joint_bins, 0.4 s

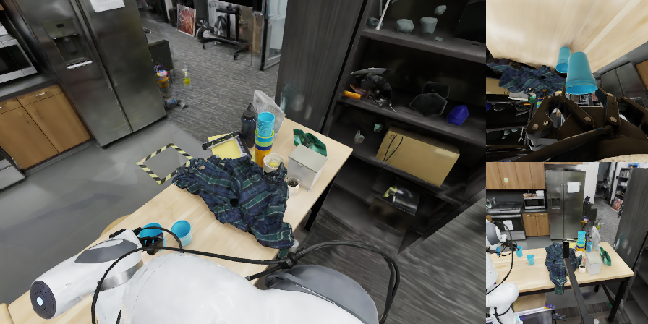R joints -3 0 11 -130 -60 126 114, 568 -55 219, 29 -65 -70, 92 39 1, 73. Camera 142 37 904, 40 -56 -73, -80 -59 1

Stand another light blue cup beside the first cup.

129 147 128 127 112 133 151 172
